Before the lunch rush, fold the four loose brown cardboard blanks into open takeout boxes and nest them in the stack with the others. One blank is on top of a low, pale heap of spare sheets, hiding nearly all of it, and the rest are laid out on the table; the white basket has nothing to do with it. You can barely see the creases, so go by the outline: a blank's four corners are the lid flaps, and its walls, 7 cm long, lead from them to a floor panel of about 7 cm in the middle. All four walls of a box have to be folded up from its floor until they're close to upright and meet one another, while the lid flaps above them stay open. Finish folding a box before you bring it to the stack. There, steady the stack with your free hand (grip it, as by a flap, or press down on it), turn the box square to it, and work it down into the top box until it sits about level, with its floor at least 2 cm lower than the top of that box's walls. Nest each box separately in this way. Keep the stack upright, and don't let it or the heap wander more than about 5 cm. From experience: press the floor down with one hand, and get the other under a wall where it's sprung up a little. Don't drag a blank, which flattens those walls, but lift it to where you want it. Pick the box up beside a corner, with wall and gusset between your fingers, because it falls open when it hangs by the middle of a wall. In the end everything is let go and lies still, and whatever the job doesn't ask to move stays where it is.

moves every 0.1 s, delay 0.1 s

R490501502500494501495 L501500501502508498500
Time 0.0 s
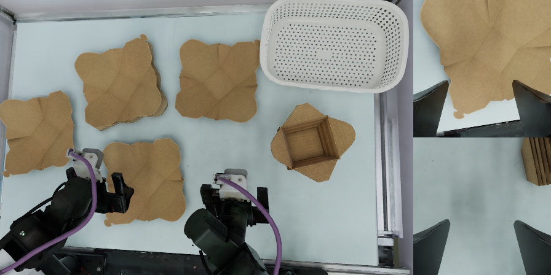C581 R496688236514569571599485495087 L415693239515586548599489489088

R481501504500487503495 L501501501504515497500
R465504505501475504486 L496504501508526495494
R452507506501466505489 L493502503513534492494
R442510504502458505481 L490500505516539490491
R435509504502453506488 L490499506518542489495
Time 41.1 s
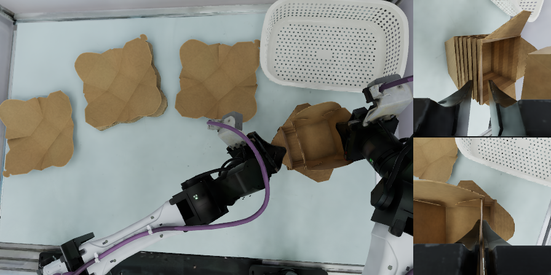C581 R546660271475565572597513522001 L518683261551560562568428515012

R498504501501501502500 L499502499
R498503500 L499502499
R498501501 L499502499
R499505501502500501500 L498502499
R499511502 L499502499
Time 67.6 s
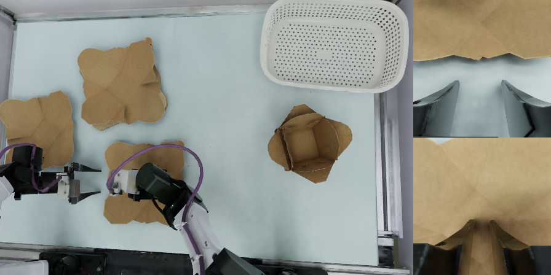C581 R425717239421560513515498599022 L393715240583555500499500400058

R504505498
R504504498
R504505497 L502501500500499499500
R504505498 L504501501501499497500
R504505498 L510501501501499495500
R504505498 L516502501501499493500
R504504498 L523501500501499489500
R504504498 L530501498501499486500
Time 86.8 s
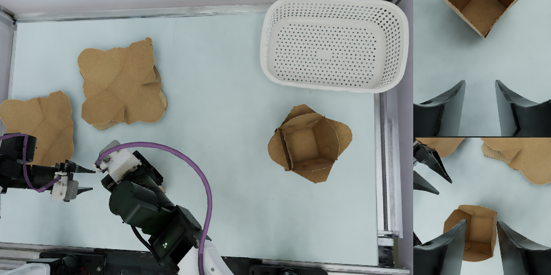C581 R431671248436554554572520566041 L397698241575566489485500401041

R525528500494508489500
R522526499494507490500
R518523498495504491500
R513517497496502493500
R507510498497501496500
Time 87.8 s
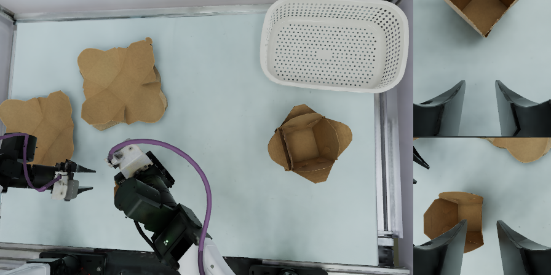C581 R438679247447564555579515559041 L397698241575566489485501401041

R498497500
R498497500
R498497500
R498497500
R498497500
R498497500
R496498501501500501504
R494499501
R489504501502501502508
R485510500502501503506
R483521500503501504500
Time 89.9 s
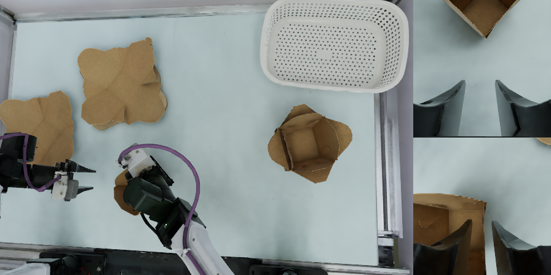C581 R432704247447565554579516559027 L397698241575565489485501401041

R495502499
R496501498
R497502497
R497503497
R498503497
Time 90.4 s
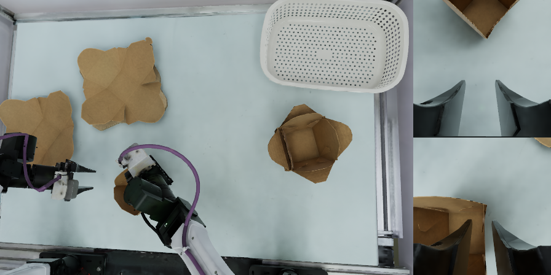C581 R431705247446563555579517559027 L397698241575565489485501401041

R498503497
R500503498
hold
hold
hold
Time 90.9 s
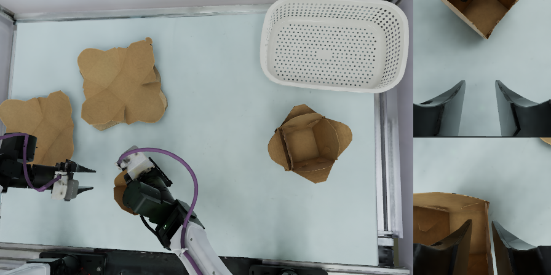C581 R430705246446563556580516558027 L397698241575565489485501401041

hold
hold
R500500500499499499473
R500500500499499499473
R500500500499499499482
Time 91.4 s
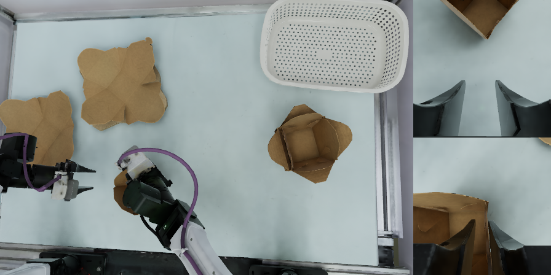C581 R430705246446563556580516558010 L397698241575565489485501401041

hold
R501498499
R502496498499499498500
R503487498498499497500
R505478497497499497500
R504462497
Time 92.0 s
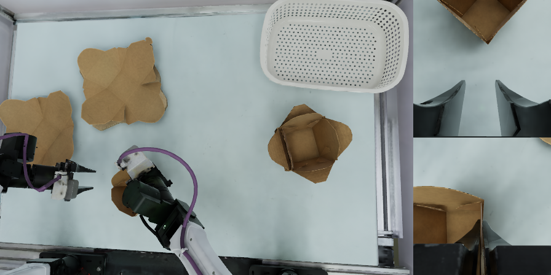C581 R431705246447564556580516558001 L397698241575565489485501401041

R502447499500499500500
R499441501502499503500
R496442503504499506500
R498459502503500504500
R501476500
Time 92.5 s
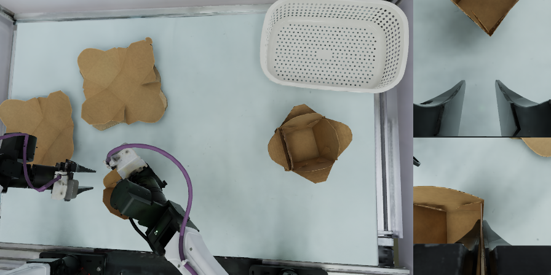C581 R430693246448565555580515558001 L397698241575565489485501401041

R501484500
R500484501
R499482502502499503500
R498481502503499503500
R498482502503499504500
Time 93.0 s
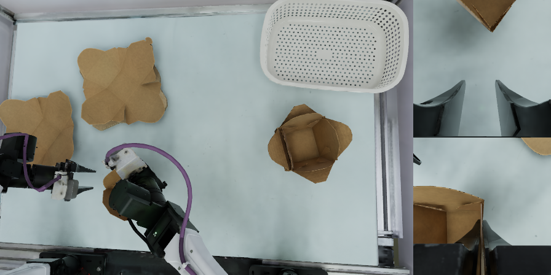C581 R431692246449566554580515558001 L397698241575565489485501401041

R498483502502499504500
R498488502502499503500
R498494501
hold
R500503500
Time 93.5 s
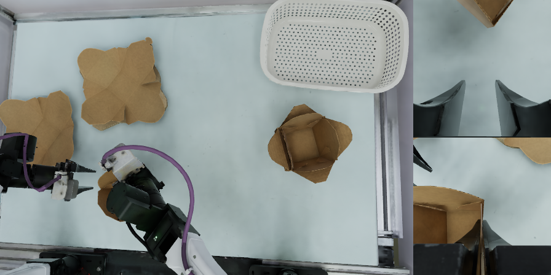C581 R430687246446563556579516559001 L397698241575565489485501401041

R500503500
R500503500
R500503500
R500503500
R500503500
R500503500
R500503500
R500503501
R508498500499501498500
R516493500498501497500 L500500500499499500500
R532477503497502497500 L505493506496495499500
R547460506497503497500 L511487511493491498500
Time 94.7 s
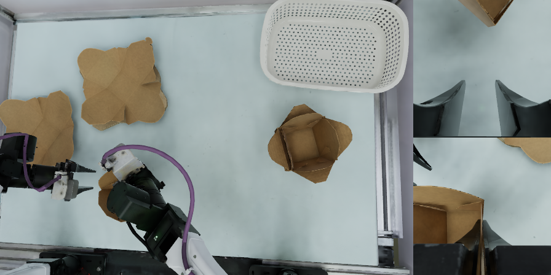C581 R431687246446564555579516559001 L397698241575565489485500401041

R558441509498505499500 L523471526490484496500
R562431510499505500500 L536460537488480495500
R565434508499504500500 L546450545487476493500
R567444506497503498500 L551447549486474492500
R571455504495503497500 L553448547484472491500
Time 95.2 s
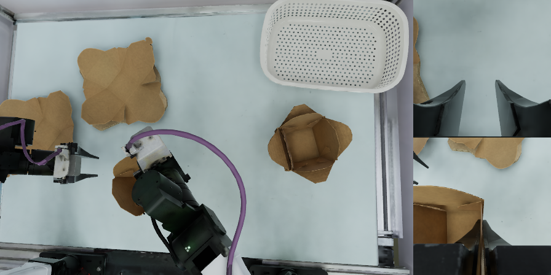C581 R452664253450561561584517552001 L407686252578563496503491400041

R571460503494502497500 L554451547484471491500
R572463503494502498500 L556454544484470491500
R572465502495502499500 L557455543485468491500
R572469503496502499500 L559457542485465491500
R572474503496501500500 L560460543485462492500
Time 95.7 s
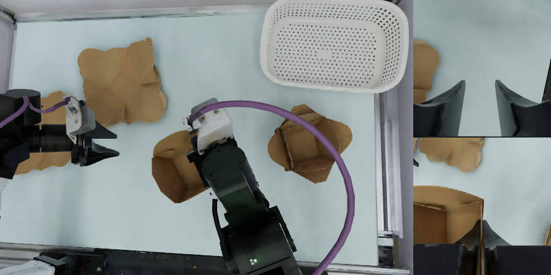C581 R485644262458560568590517541001 L430666265582556510532468411041

R572481504496501500500 L565464539485459491500
R572488507496501501500 L569467537485456491500
R571501511495501501500 L573473529485454490500
R571511514495501502500 L575475525486452488500
R570518514495501502500 L574483517488452488500
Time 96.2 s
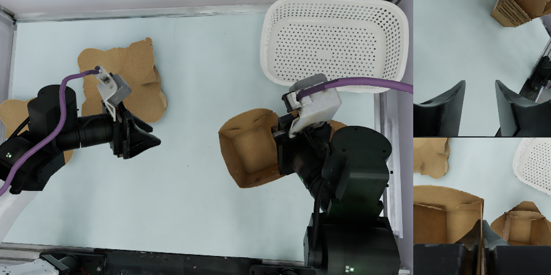C581 R518636268467559574594516530001 L458659268577557528561447441041

R569521514496502503500 L572487511489452487500
R556520511497501503500 L569493504490452487500
R544519508497501504500 L568497498491452486500
R523512503498498504500 L567504490492453486500
R507505501499497504500 L567509484492455486500
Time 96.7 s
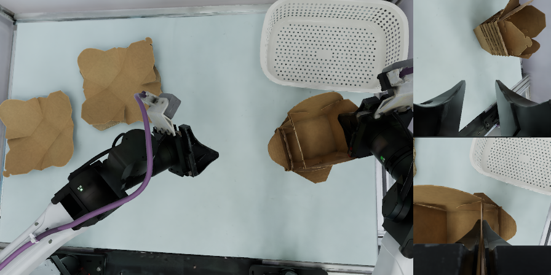C581 R545644273474562574596518520001 L485664257563563545575436484041

R497501499499496503500 L562511485495461486500
R494499498499496503500 L557512489498466487500
R494500498499497503500 L541510506501474490500
R494502498498497504500 L532505520504480491500
R494503498498498504500 L518499530506485493500
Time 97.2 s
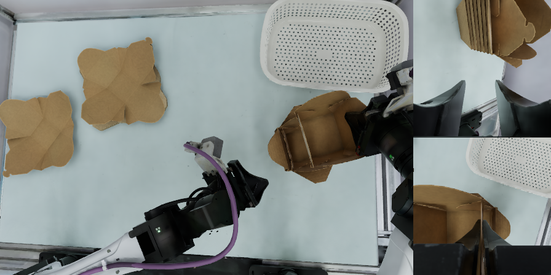C581 R545643273472560575596517522001 L507676243554566553572432512041

R495503498498498504500 L509494532507488495500
R496503498498499503500 L505488527508491495500
R498502498 L503484524508492495500
L501484521508492496500
L501484519508493496500
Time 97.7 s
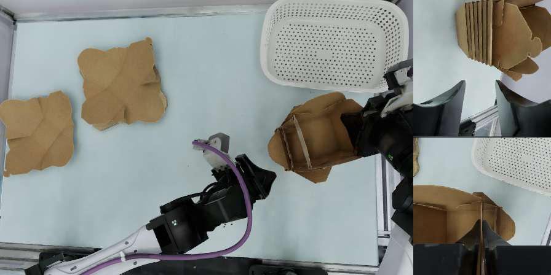C581 R544644273469561573595521523001 L510679247552566555571431515041

L501485519508493496500
L501487518508493496500
L501488517507494496500
L501489514506495497500
L501492509504497498500
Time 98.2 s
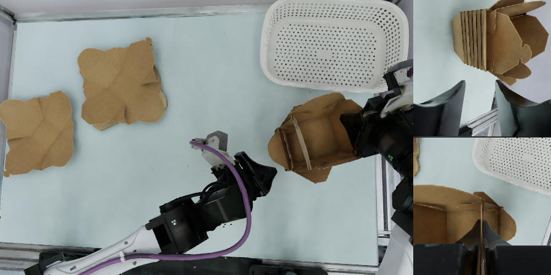C581 R544644273469561573595521523001 L510676250551562559569429515041

L501495505502498499500
L501498501
hold
L500503498
L500503497
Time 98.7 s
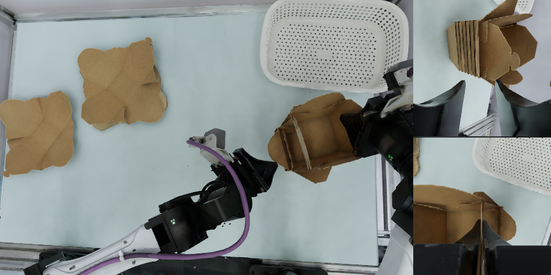C581 R544644273469561573595521523001 L510674252551559563567427515041

L500503497
L500503497
L500502498
L500502498
L500502498
L500502498
L500501498
L500501498
R502500501501501498500 L501502499
R503500502502501497500 L502503501
R503502501502502496500 L504506504
R503505498502503495500 L506509507
R501510493501503495500 L506510510
R498511489500503496500 L506510512
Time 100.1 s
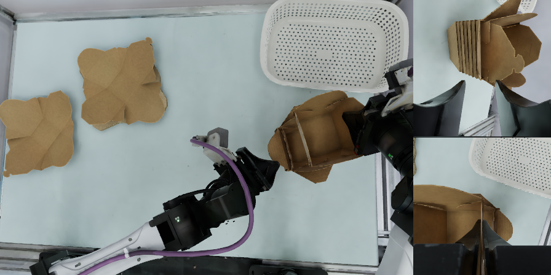C581 R545645273472561574596518522001 L512677253550560562568428515041

R496509489500502497500 L506508513
R495507491500502497500 L506505512
R495506494 L507503511501501499494
R495506496 L507502510501501499494
R496504497 L508501510501501499492
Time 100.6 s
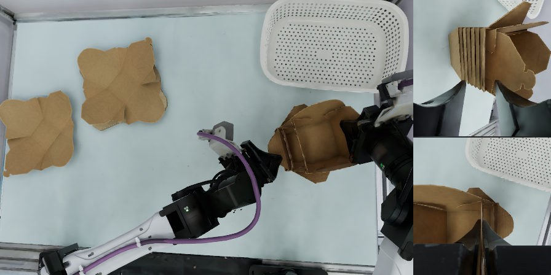C581 R544647270474561575597516520001 L514681256549561562568428517038

R497504497 L507501510
R497504497 L505501508
R496504497 L502501506
R496503497 L499501504
R498501498 L499500503
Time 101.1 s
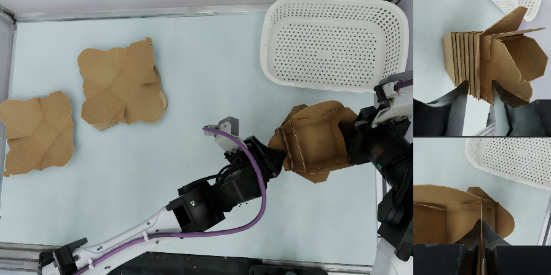C581 R543648270475562575597515520001 L517682259550560562566427517032

L499499502
L498499502
L498500502
L498500502
L499500502
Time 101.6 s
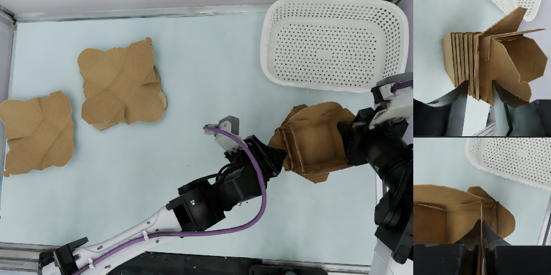C581 R543648270475562575597514520001 L517682259550560562566427516032

hold
hold
hold
hold
hold
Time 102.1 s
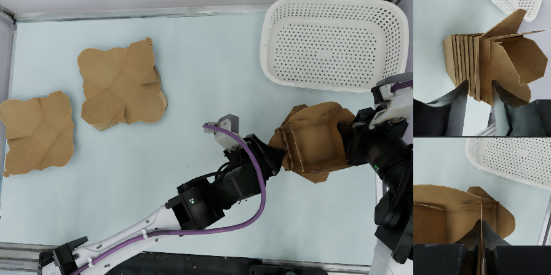C581 R543648269475562575597515520001 L516682260550560562567428515032

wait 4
R499502500499499500500 L500500499501500499468
R499503499499498500500 L500500499501500499468
R498504499498498500500 L500500499501500499479
R497504499498497500500
R499505500498497499500 L498501499
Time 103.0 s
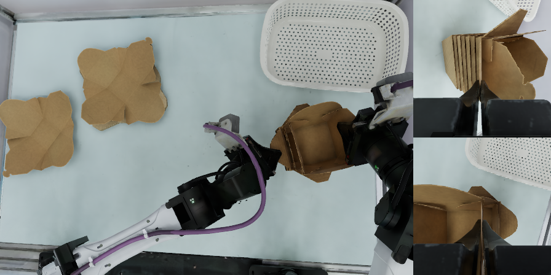C581 R543648269475562575597515520001 L517682260551559562567427515002

R500506502499498497500 L498501499
R501511503501498493500 L497500499
R502517505502499489500 L496500499
R500524504503499485500 L496500499
R499521503505499483500 L496500499
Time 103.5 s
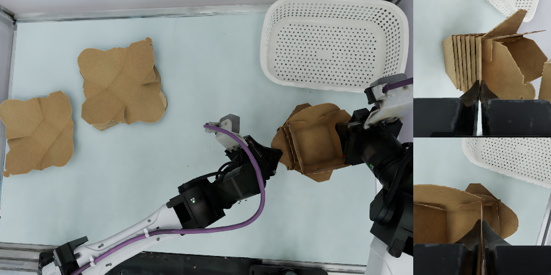C581 R543653269477564573597512520001 L517682260552558563566426515002

R499516503506499483500 L496500499
R500513504507499485500 L496500499
R502511505506499488500 L496500499
R502512505505499491500 L497499498
R503509506504499494500 L497499499
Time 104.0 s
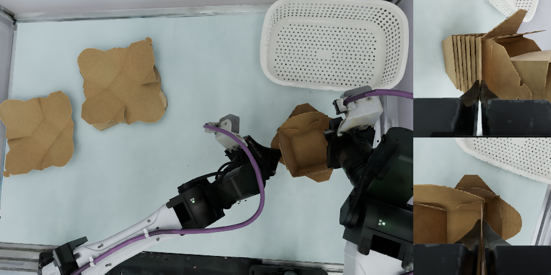C581 R541664268485566573598498521001 L517682260552558563566426515002

R502506506504499495500 L497500499
R501503506504498496500 L497500499
R500503505504498496500 L498500499
R497503504503498497500
R495503503502498497500
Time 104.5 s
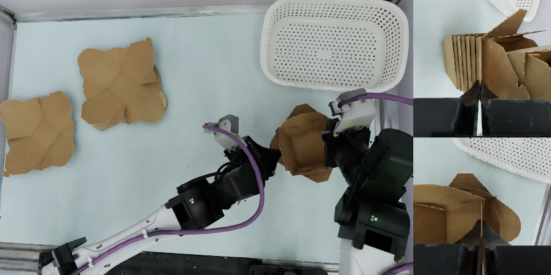C581 R542668269487566574598497521001 L517682260551559562566427515002

R494502502502498498500
R494502502503498498500
R496504502503499500500
R496506502502498502500
R497508503501498505500
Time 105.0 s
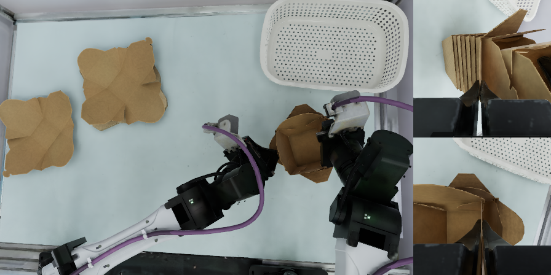C581 R541670269486565575598495522001 L516682260551559562566427515002

R498510503500498509500
R501512504499498512500
R504515505498498514500
R505518505497498513500
R504518505497498513500
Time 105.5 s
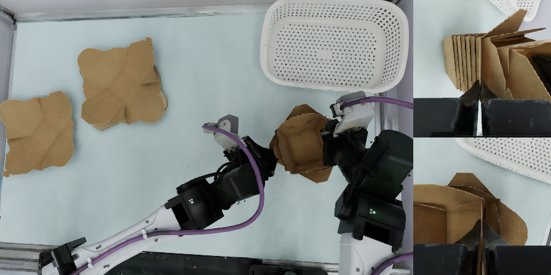C581 R542674270481564575597504522001 L516682260551559562566427515002

R502514504498498510500
R500512503498499508500
R499508502499499506500
R498505501499499504500
R498504501499499504500
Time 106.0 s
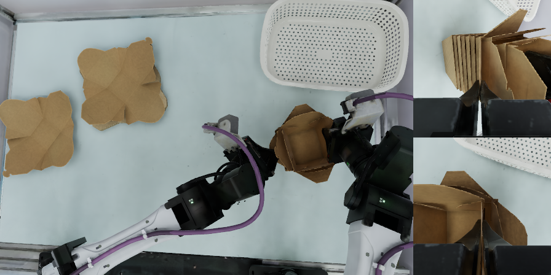C581 R544678271476563573597512522001 L516682260551559562566427515002

R498504501499499503500
R498504501499499503500
R498504501499499503500
R498504501499499503500
R498502501
hold
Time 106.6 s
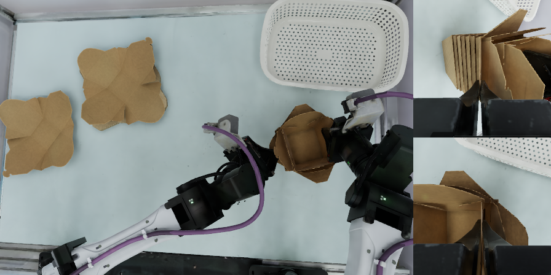C581 R543679271474563573597514522001 L516682260551559562566427515002

hold
hold
hold
hold
R500499500500500500514
R500499500500500500511
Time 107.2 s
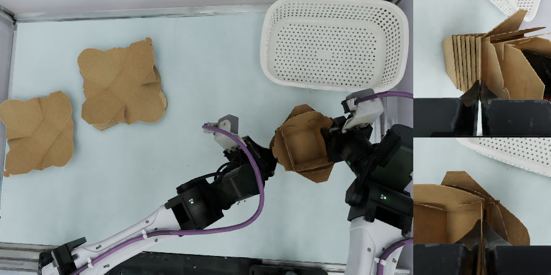C581 R543679271473563573596515522001 L516682260551559562567427515002

R500497499500500500509
R501496499
R502493499
R502490500
R503489501 L500501501500500500525
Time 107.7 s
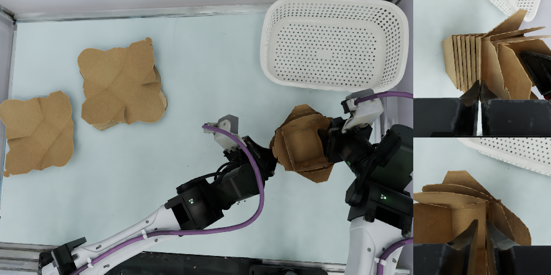C581 R543679271473563572596516522011 L516682260551559562567427515002

R503489501 L500500501500500500525
R503492501 L502498500500500499522
R503494500 L508492500500501495500
R503495501 L508487497501501494500
R503495501 L506485496501501494500
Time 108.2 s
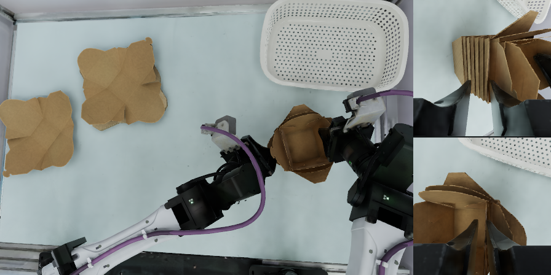C581 R543677271472563572596517523011 L514684260547562563571431516026

R503495501 L502481492501501494500
R503495501 L499477488501501494500
R503495500 L494472482501500494505
R503496499 L491465476501500493505
R502493497499500499500 L484465472503503496506
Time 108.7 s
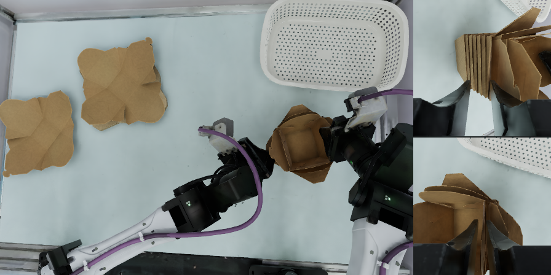C581 R543676271472563573596516522011 L512683258546563562571432516029

R502489495498499500500 L477469471505506500500
R503479494499499500507 L467479482510512508500
R505473493499499500507 L459487493514517516500
R505467493500499500512 L452497506518521523500
R504462493501498501507 L446504514520524527500
